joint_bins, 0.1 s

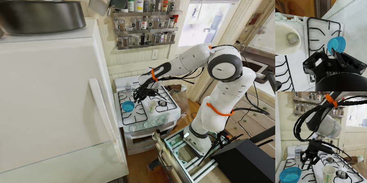R joints 37 3 -6 -138 40 145 8, 429 314 117, -3 40 -92, 17 90 39, 32. Camera -121 582 799, 67 -33 -67, -44 -90 1

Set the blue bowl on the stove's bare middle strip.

128 128 128 128 127 128 128 95
